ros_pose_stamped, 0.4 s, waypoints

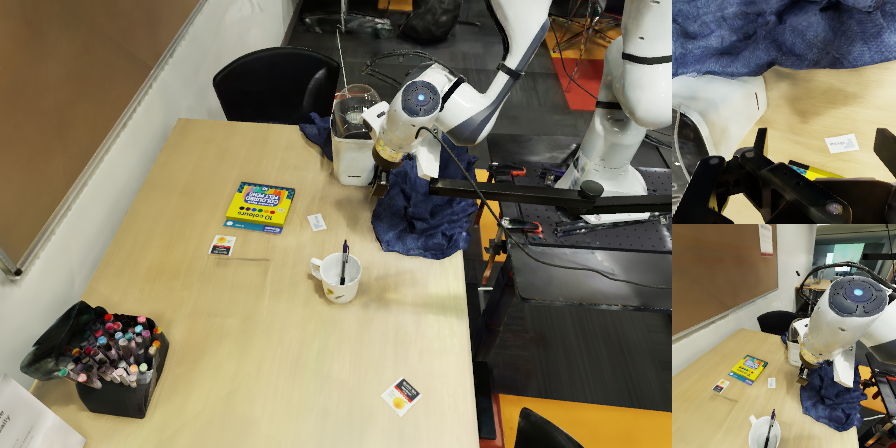R 523 45 185, 17 -41 -90, 9 91 -40, 88. Camera 552 933 975, 5 -67 -74, -100 -8 0
pose: {position: {x: 0.5229, y: 0.0448, z: 0.1846}, orientation: {x: 0.024, y: 0.974, z: -0.207, w: 0.095}}
gripper: {position: 0.0880}

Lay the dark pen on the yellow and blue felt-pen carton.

pose: {position: {x: 0.5393, y: 0.1031, z: 0.1389}, orientation: {x: -0.259, y: 0.939, z: -0.227, w: -0.007}}
